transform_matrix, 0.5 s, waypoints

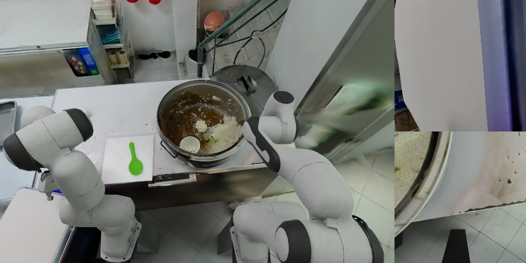R 344 -323 577, -1 0 -100, -1 -100 0, 46. L 102 588 388, -85 6 -52, 50 -20 -84, 78. Camera -165 -37 1478, 50 0 -86, 4 -100 2
right matrix: 1.000 -0.006 -0.006 0.344 -0.006 -1.000 -0.003 -0.323 -0.006 0.003 -1.000 0.577; gripper: 0.046
left matrix: 0.154 0.501 -0.852 0.102 0.979 -0.197 0.061 0.588 -0.137 -0.843 -0.520 0.388; gripper: 0.078

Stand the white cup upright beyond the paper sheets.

right matrix: 1.000 -0.006 -0.005 0.344 -0.006 -1.000 -0.001 -0.323 -0.005 0.001 -1.000 0.577
left matrix: 0.346 0.605 -0.717 0.213 0.924 -0.353 0.148 0.489 -0.163 -0.714 -0.681 0.490; gripper: 0.030
